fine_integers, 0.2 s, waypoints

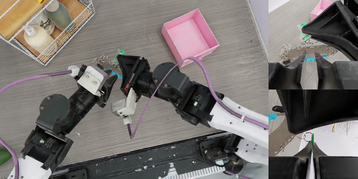R 329 6 228, 56 76 -34, 28 21 94, 4. L 294 41 218, 63 -74 -23, -76 -65 2, 14. Camera 141 5 764, 18 -4 -98, -22 -98 0
32859,637,22828,8411,21859,15915,398,29443,4092,21827,19288,-8764,15131,1447

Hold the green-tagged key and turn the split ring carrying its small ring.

32866,640,22845,8401,21840,15933,0,30401,3855,21121,21103,-9049,14054,1500
